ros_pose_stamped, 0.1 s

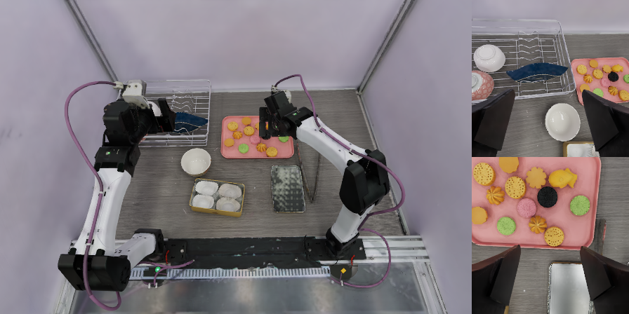R 399 -118 157, 64 3 -76, 2 -100 -3, 77. L 355 264 322, 94 -18 -29, -14 -98 14, 90. Camera -169 15 944, 50 1 -86, -1 -100 -2
right_pose: {position: {x: 0.3991, y: -0.1180, z: 0.1571}, orientation: {x: -0.939, y: -0.006, z: -0.343, w: 0.016}}
right_gripper: {position: 0.0773}
left_pose: {position: {x: 0.3553, y: 0.2636, z: 0.3222}, orientation: {x: 0.802, y: -0.017, z: 0.589, w: 0.099}}
left_gripper: {position: 0.0896}

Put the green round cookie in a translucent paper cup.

right_pose: {position: {x: 0.4071, y: -0.0911, z: 0.1416}, orientation: {x: -0.949, y: 0.028, z: -0.315, w: 0.006}}
right_gripper: {position: 0.0724}
left_pose: {position: {x: 0.3553, y: 0.2636, z: 0.3223}, orientation: {x: 0.802, y: -0.017, z: 0.589, w: 0.099}}
